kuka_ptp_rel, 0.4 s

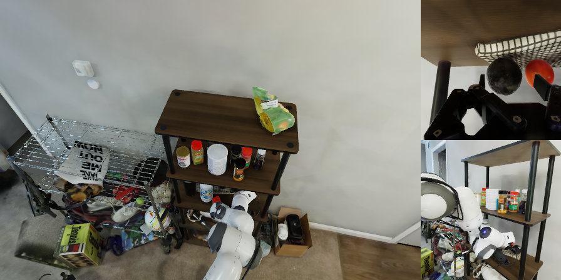R joints -24 56 20 -101 -2 208 -17, 794 -96 67, 79 0 -61, 1 100 1, 75. Camera -20 -75 1469, 63 15 -76, 23 -97 0

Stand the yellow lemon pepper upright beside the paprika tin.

PTP_REL {A1 0.87, A2 -9.07, A3 -0.88, A4 -11.20, A5 4.42, A6 -0.93, A7 0.30}
GRIP(74.8)
